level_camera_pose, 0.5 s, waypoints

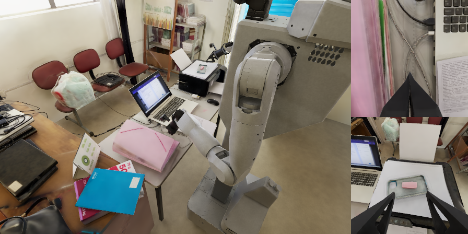R 293 646 1510, -70 64 32, 41 0 91, 71. L -32 895 864, -33 92 21, 54 0 84, 0. Camera 939, 1 66 75, 100 -1 0
R573662627430564532541500591071 L492724466467592521554500584000

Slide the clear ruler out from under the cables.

R573662627430564532541500591072 L489729468469593521555500583000
